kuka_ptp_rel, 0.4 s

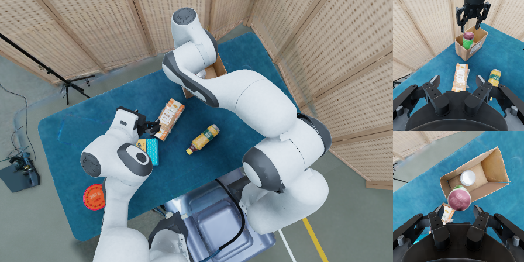R joints -4 22 9 -95 -4 117 -7, 660 -208 256, 0 -1 -100, -53 -85 1, 68. L joints -7 -14 -13 -141 -52 154 26, 523 39 324, 43 -47 -77, -75 -66 -1, 85. Camera 251 -37 1101, 17 -9 -98, -45 -89 0

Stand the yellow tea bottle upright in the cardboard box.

R: PTP_REL {A1 1.59, A2 -7.57, A3 0.71, A4 -11.90, A5 1.10, A6 4.36, A7 8.89}
R: GRIP(67.6)
L: PTP_REL {A1 1.62, A2 -3.86, A3 4.19, A4 -3.15, A5 0.38, A6 -3.80, A7 4.17}
L: GRIP(85.0)
